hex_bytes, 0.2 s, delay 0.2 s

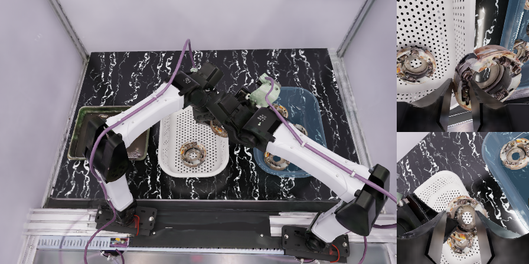R 89 697 453, 20 50 84, 81 40 -43, 41. L 13 794 471, 28 91 30, 96 -29 -1, 25. Camera 973, -4 88 48, 100 4 0

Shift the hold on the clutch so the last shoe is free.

8A27CC8538FA79C70084D8527F283C7AE75C981FFF
